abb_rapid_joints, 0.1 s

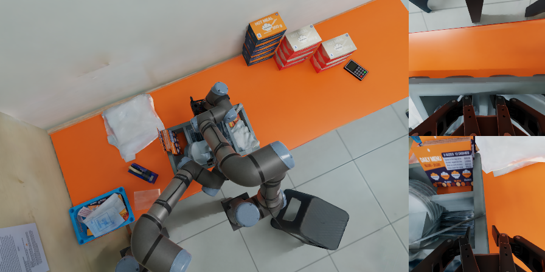R joints -88 -115 -103 -56 118 -83, 568 -289 76, -8 47 -88, 99 -7 -13, 48. L joints -146 -122 -93 -45 102 129, 324 -309 70, 26 -2 -96, 8 100 0, 38. Camera 181 -168 1485, 20 -8 -98, -41 -91 0
T_ROB_R: MoveAbsJ [-88.0,-114.9,-103.5,-56.0,117.7,-82.9], vmax, fine, tool0;
T_ROB_R: g_MoveTo 48.4;
T_ROB_L: MoveAbsJ [-145.9,-122.2,-93.0,-44.9,101.7,129.5], vmax, fine, tool0;
T_ROB_L: g_MoveTo 38.5;

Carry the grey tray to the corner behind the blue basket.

T_ROB_R: MoveAbsJ [-87.8,-115.3,-103.9,-55.3,117.9,-82.7], vmax, fine, tool0;
T_ROB_R: g_MoveTo 48.6;
T_ROB_L: MoveAbsJ [-145.8,-122.4,-93.1,-44.6,101.6,129.6], vmax, fine, tool0;
T_ROB_L: g_MoveTo 38.7;
